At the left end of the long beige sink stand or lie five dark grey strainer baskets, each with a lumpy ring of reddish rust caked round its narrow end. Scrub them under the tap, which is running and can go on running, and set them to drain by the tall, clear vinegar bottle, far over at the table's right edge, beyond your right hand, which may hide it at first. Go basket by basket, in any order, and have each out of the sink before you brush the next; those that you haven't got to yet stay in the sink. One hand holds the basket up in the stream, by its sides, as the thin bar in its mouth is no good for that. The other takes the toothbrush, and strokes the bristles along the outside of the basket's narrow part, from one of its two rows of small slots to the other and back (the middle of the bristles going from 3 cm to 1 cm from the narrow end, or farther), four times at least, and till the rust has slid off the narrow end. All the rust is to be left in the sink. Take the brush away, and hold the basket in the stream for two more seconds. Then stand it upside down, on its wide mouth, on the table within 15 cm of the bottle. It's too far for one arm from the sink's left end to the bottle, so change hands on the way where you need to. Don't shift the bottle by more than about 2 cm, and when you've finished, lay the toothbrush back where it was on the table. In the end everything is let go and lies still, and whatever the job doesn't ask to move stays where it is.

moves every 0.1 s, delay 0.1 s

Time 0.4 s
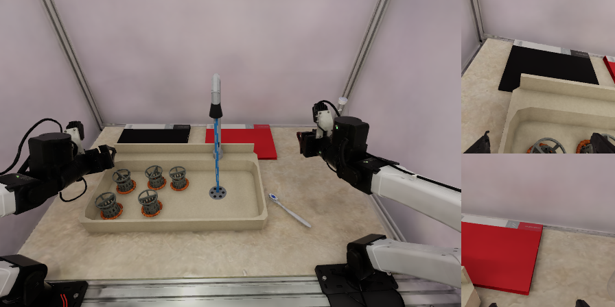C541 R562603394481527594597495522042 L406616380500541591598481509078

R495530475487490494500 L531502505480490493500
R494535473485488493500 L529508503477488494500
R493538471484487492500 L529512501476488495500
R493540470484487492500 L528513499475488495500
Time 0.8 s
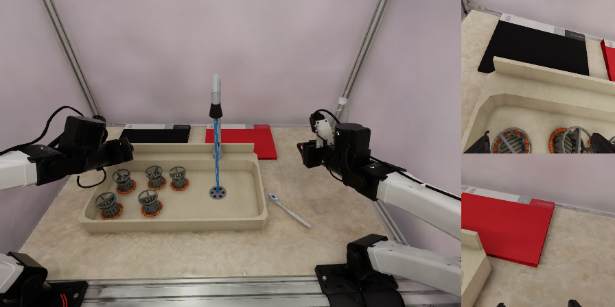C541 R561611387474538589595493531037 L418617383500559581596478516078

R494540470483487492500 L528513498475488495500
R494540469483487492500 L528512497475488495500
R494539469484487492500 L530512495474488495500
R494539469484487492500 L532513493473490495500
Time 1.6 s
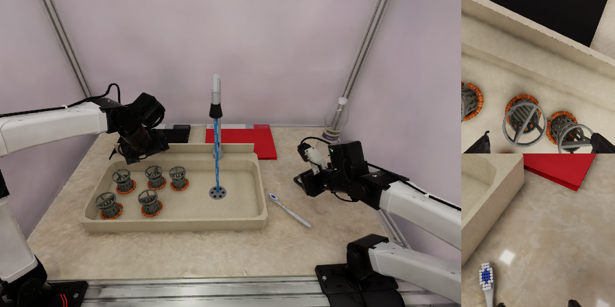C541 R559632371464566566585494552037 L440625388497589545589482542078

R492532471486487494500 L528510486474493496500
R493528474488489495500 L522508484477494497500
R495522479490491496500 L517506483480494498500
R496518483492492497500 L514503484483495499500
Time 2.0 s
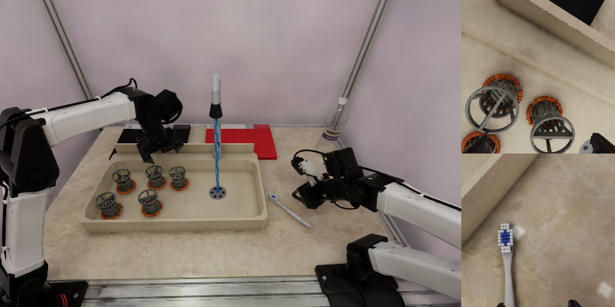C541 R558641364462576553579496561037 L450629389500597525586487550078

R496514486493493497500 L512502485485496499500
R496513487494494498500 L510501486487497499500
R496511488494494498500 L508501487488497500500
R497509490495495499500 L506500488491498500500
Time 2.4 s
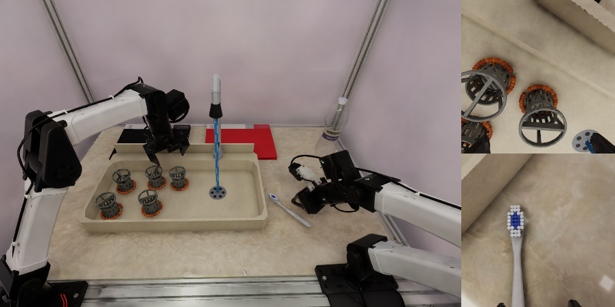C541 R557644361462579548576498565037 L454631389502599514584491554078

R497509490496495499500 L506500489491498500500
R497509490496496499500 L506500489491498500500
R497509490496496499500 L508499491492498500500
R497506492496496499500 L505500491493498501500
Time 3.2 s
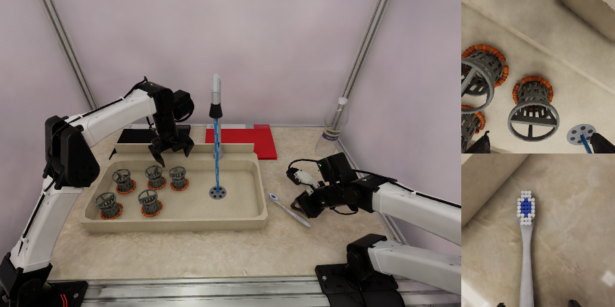C541 R557647358462582543574499567037 L457632388503600506582494557078

R498502496 L501496492
R499502496 L500498493
R499501497 L500499496
R499501498
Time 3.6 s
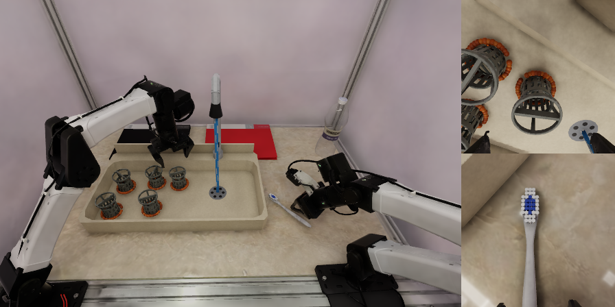C541 R556647358461582541573500568037 L457631386503600504582496557078

hold
hold
hold
hold
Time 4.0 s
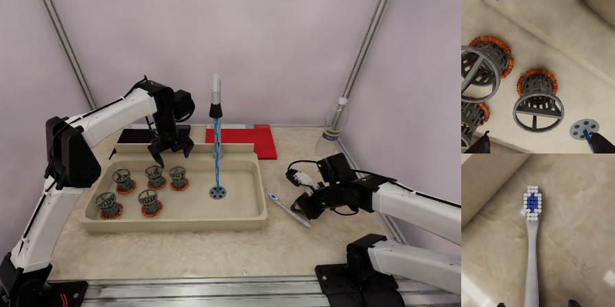C541 R556648357461583541573501569037 L457631386502600503582496557078

hold
R499503500 L501503500
R499506500500501500500 L501506499
R499508500 L502509498499500501500
R498508502 L501511497
R497506505503503501500 L503510498
R497505506503504501500 L503513497
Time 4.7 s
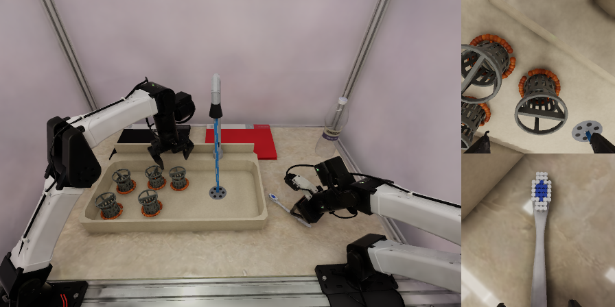C541 R556651355461584538571502570037 L457632385501600502582498558078

R498505507503505501500 L504514497499501501500
R499504508503506501500 L505511498
R500503509504506501500 L505506500
R500503509504505501500 L503509500
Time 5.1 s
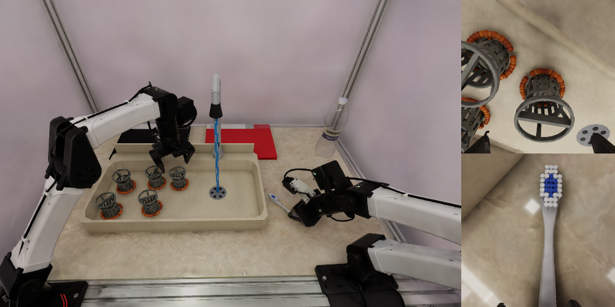C541 R555654354461584537571502570037 L457636384500600500582500557078

R500503509504505501500 L502512500
R501504509503505501500 L502513500
R501505508503504501500 L502511501
R501505509503504501500 L503509501
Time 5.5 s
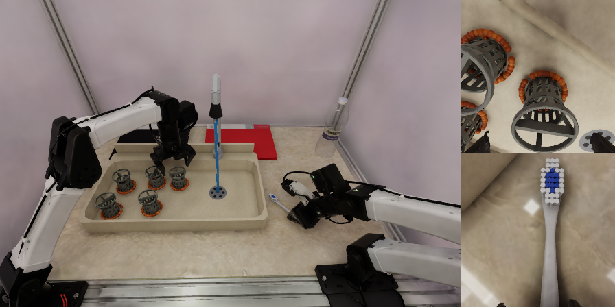C541 R555656354461584538571502570037 L458639384499600499582501557078

R500505509504504501500 L503509501
R500504509504504501500 L503507501
R500503509504505501500 L503507501
R500502510504505501500 L502506500
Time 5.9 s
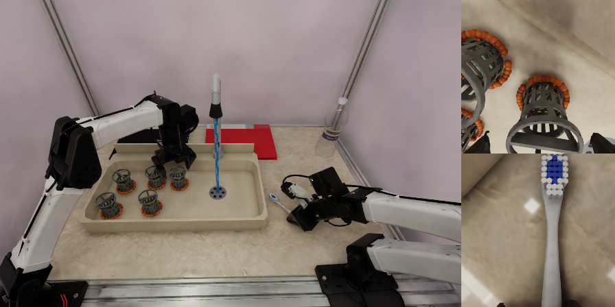C541 R555659354461584538571502570037 L458643384499600499582502557078

R501503509503504501500 L503502500
R500500500500500500500 L500500500500500500500
R500500500500500500500 L500500500
hold
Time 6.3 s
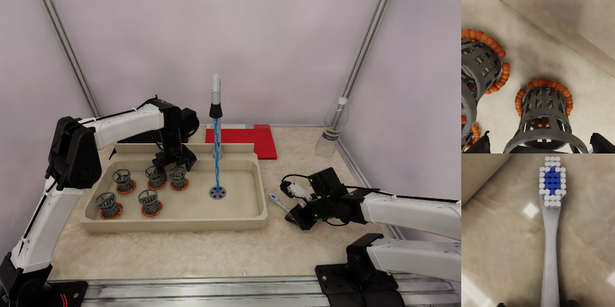C541 R554659355460583540572501570037 L458645384499600498582502557078

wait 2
R504500502502503501500 L502498501502500499500
R506499504505505503500 L503495502503500498500
R506499504505505503500 L503495502503500498500
R505499504504505502500 L502495501
R503499505502504501500 L502495500
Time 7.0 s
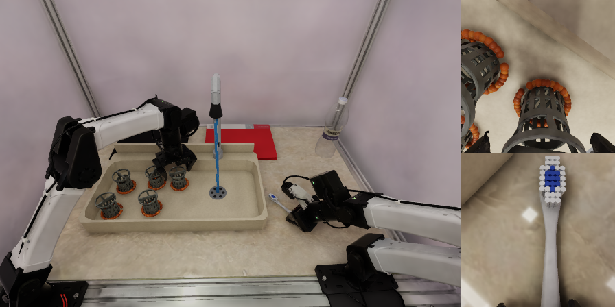C541 R554659355459581542572500570037 L458645384499600499582501557078

R503499506502504501500 L501495500
R503499506502504501500 L501495499
R503499506502504501500 L501494499
R503499505501504501500 L501493500
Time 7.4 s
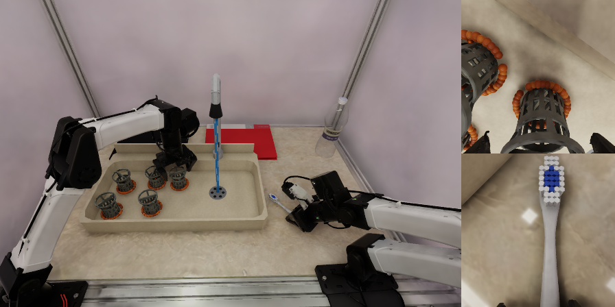C541 R554659355458580543572500569037 L458646384499600499582501557078

R502499504501503500500 L501491501
R502499503 L500491501
R501499502 L500495501
hold
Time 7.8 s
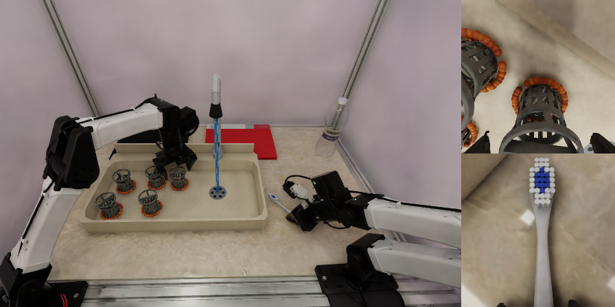C541 R555659356459580544574501567037 L458643384501600501582499557078

L499503500
L499503500
L499503500
L499503500
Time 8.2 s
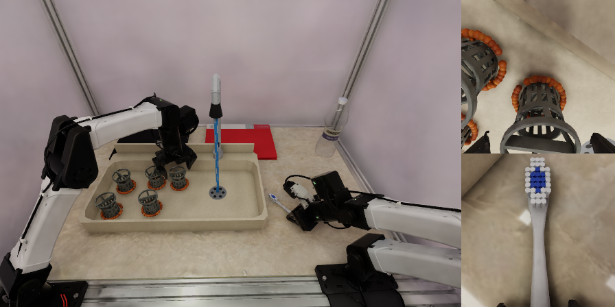C541 R555659356460580545575500567037 L458643384501600501582499557078

L499503500
L499503500
L499503500
L499503500
L499503500
L499503500
L499503500
L499503500
L499503500
L499502500
L499502500
R499499501500500501463 L499502500499500501460
R499499501500500500463 L499502500499500501460
R499499500500500500481 L500502500499500501460
R499500500500500500489 L500502500500500500460
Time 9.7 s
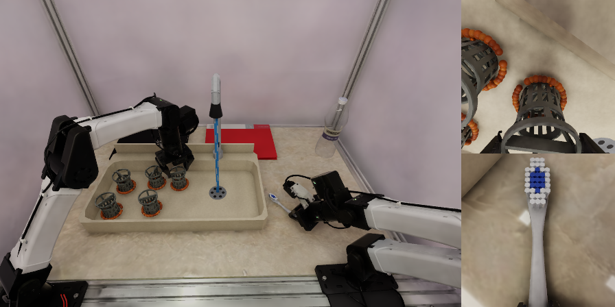C541 R555659356460580545575500567013 L458643384501600501582499557058

R500499500500500500489 L500502501500500500460
R500499500500500500489 L501502501500500500460
R500500500 L500502500
L500502500
hold
L500502501
L500502501
hold
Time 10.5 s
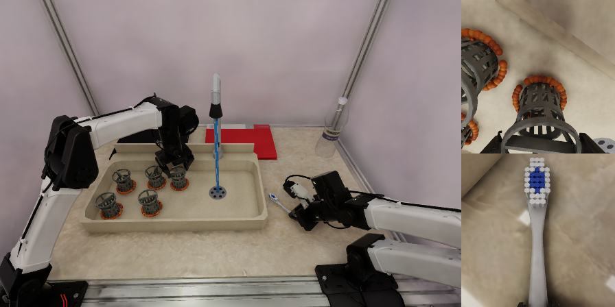C541 R555659356460580545575500567013 L458643384501600501582499557058

hold
hold
R500494499 L500494500
R501488498 L500486499
R503474495 L504473498502500497490
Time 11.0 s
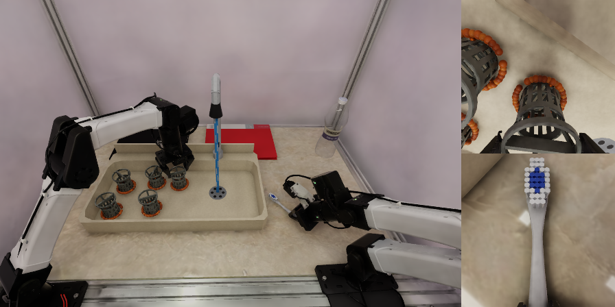C541 R555658356460580545575500567013 L459643384500600500582499557058

R505461492 L507461496505500494490
R504455489498500500490 L513457492508500488490
R503457484495500500490 L519455489512500483490
R504474481492500498490 L521455488513501482490
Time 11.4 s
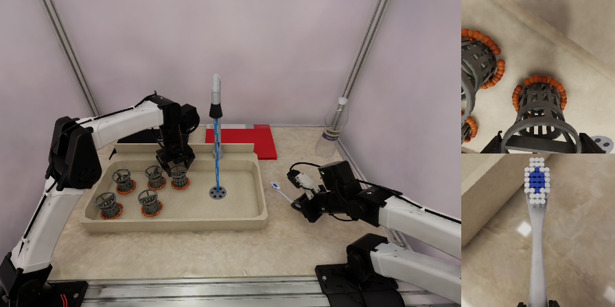C541 R555644357457575550575498566013 L459642384501600501582499557058

R494479479489499500490 L528453491516501477490
R485479479489500502490 L533456496518500474490
R484481483490501502490 L529465497516500477490
R478480487491502504490 L531463498516500476490
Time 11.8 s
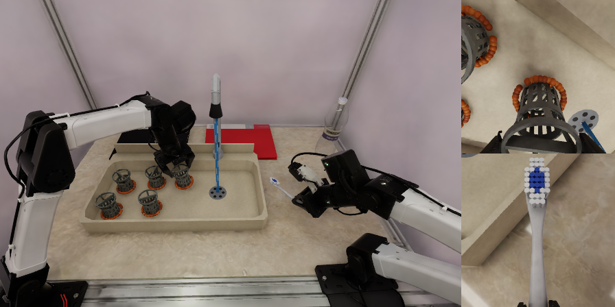C541 R551634352453576545572503569013 L463636379513599510581484556058

R475482490490504505490 L535460500518500474490
R473484491491504505490 L533460498517500475490
R468484491491505507490 L534457497518501474490
R466485492492506509490 L536454498519501472490
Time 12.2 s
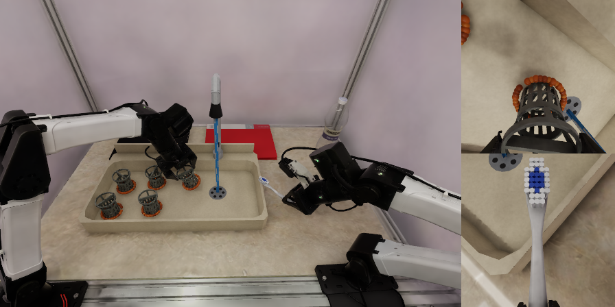C541 R542629348449577538571513569013 L468635377526595519577468554058

R467487494493505509490 L533456498518501474490
R462488497494506511490 L533454498518501473490
R458490498495506513490 L535451498519501472490
R459492499496505512490 L532453498518501473490
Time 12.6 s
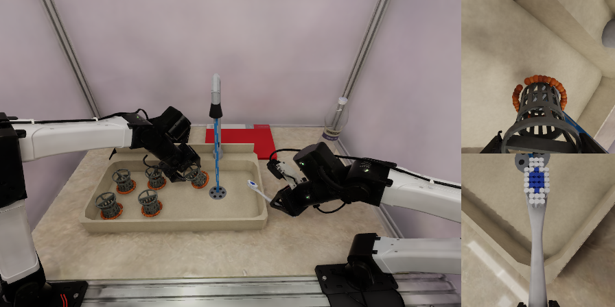C541 R532629344446578531571523567013 L474632375539587529571451550058

R457496499496505513490 L532450497518501473490
R456500500496505514490 L533448498519501472490
R458503499496504513490 L530449498518501473490
R458509500496504513490 L526450498516501476490
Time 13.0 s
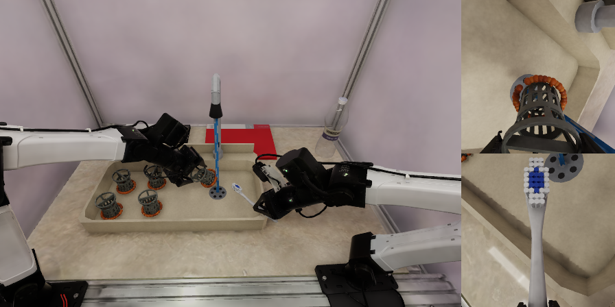C541 R520630341439574527569533564013 L480630373551577537563436544058

R459515501495504512490 L523450500515501478490
R466515502496504510490 L518452502513501481490
R468510513497503509490 L514455501511501484490
R470503521499502509490 L510458501510501486490
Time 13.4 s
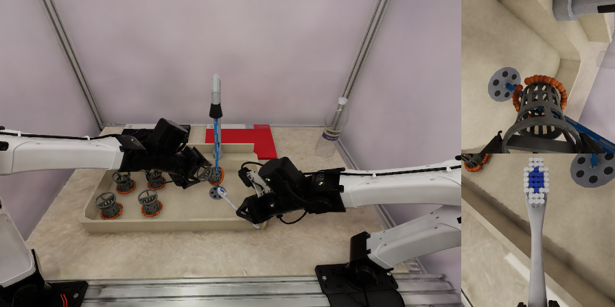C541 R509635340434571525568542560013 L485628372559569542556428540058

R475500521499501508490 L508460500509501488490
R479494524500501507490 L507461499509501489490
R480484524502500507490 L506462499508501489490
R481482524502499507490 L506464499508501490490
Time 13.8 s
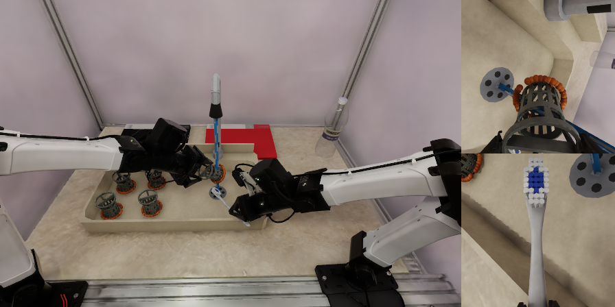C541 R505639345433570525569545557013 L486625373561566544554425538058

R484486521502498505490 L505472500506501492490
R488491516502497503490 L504485500503501496490
R490492512502497502490 L502498500
R490491511503497502490 L500505499
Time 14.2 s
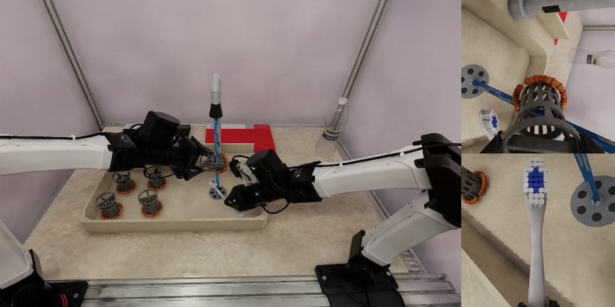C541 R501637351432568526568547556013 L487616373567557548547418532058

R491491512503497502490 L500505499
R492493513502497502490 L500505500
R492493512502498502490 L500505500
R493494509502498502490 L500505500
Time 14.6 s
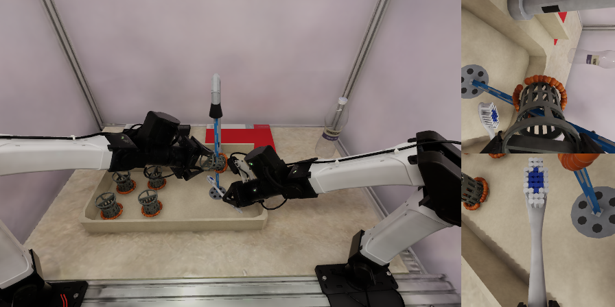C541 R500637354431568526568547556013 L487616373567557548547418532058

R493493506502497502490 L500505500
R494493505503497502490 L500505500
R494493505503498502490 L500505500
R495494504503498502490 L500505500
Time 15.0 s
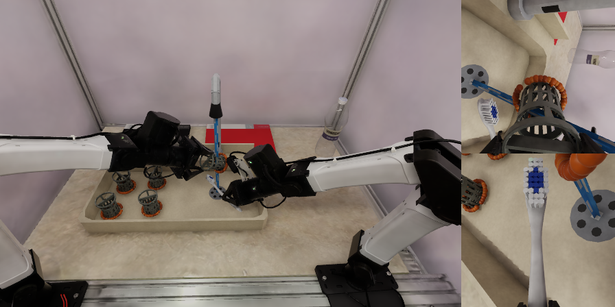C541 R500637354431568525568547556013 L487616373567557548547418533058

R495493504502498502490 L500504500
R495494504502498502490
R496495503
R498498501 L500498501
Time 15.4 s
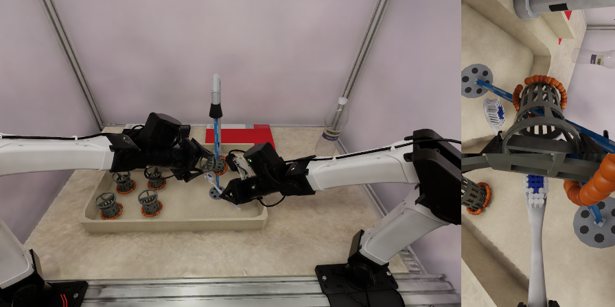C541 R499635355430567525566548558013 L487618373566559547548419534058

L500497501
L500497501
L500497501
L500497501
L500497501
L500497501
L500497501
L500497501
L501497501
L501498500
hold
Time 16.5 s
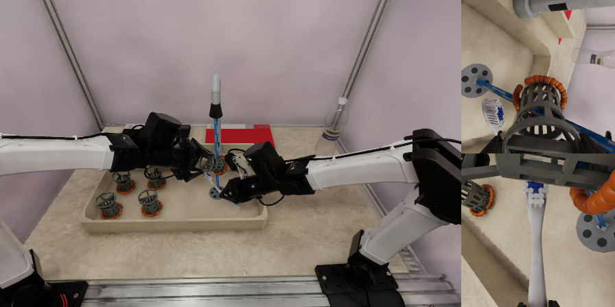C541 R498635355429566525565548559013 L487618373566559547548419534058

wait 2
R503494503501499499490
R506488505502498498490
R508485506504496498490
R508482504506494497490
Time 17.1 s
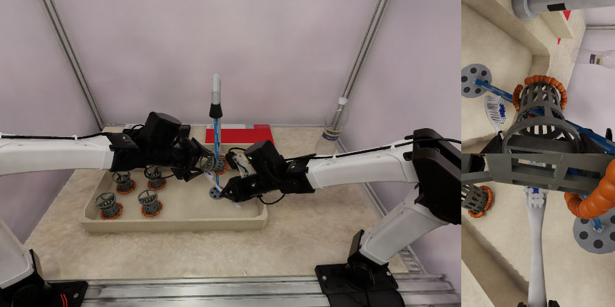C541 R499634357430566526566547559013 L487617373566559547548419533058

R507486500506494497490
R505489497505494498490
R503492496489509504490
R503494497473523510490
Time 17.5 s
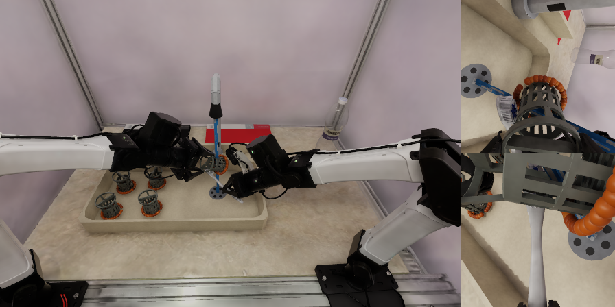C541 R500632358430566526564543563013 L487617373566559547548419533058

R503493497459536515490
R503493497452543519490
R503493498462534514490
R503493499475522510490
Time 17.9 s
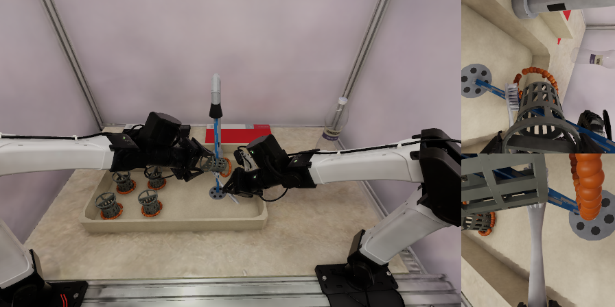C541 R500632358430567525571565526013 L487617373566559547548419533058

R504497491483510504490
R505500484486502501490
R505501483489499499490
R504499486495496498490
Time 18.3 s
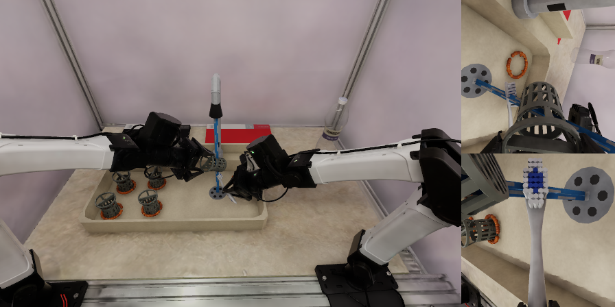C541 R500633357430568522570571506013 L487617373566559547548419533058

R504497490501493498490
R503495493518480494490
R502494495533466490490
R502494496538463489490
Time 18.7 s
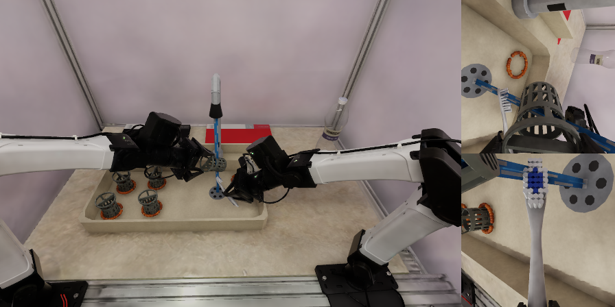C541 R501634355430569518572568514013 L487617373566559547548419533058

R502493496537464490490
R501491501529475493490
R500488505523485496490
R500486508517493499490
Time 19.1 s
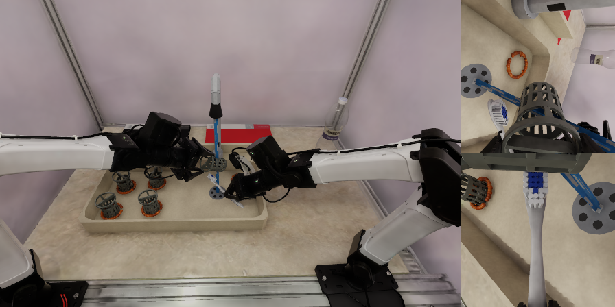C541 R501634355431570518566552554013 L487617373566559547548419533058

R499485510514497500490
R498484512513499502490
R498483512512500502490
R498484510510500502490
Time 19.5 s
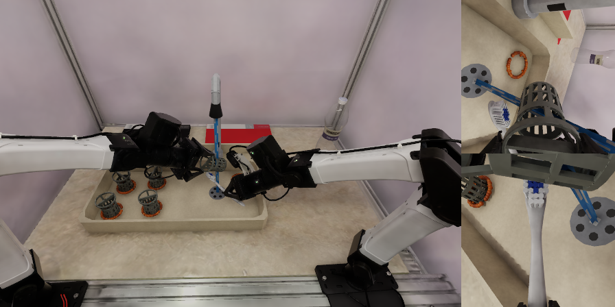C541 R501633356431569521564546562013 L487617373566559547548419533058

R499486507509500502490
R499488503506500501490
R500490500503500501490
R500491500490511506490
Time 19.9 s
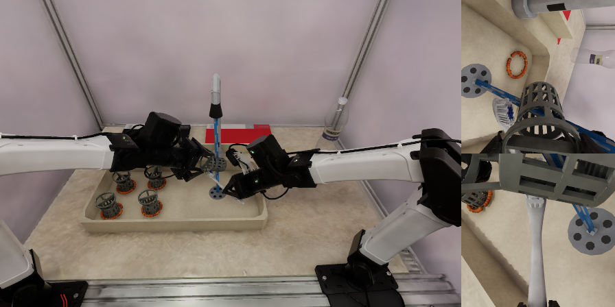C541 R500632358430568524564543564013 L487617373566559547548419533058

R501491501479522510490
R501490500475525511490
R500490500476524511490
R500490500484517508490
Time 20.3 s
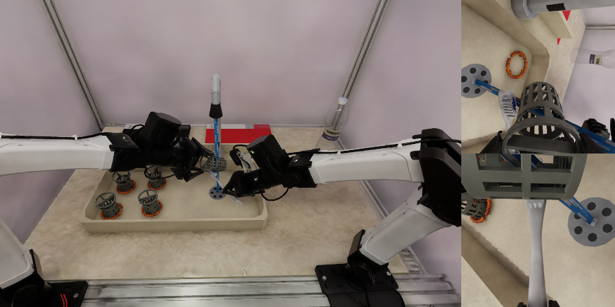C541 R500632358430568524569555546013 L487617373566558547548419533058

R500490500490511506490
R500491500495506504490
R501490500498504503490
R500491500499502502490
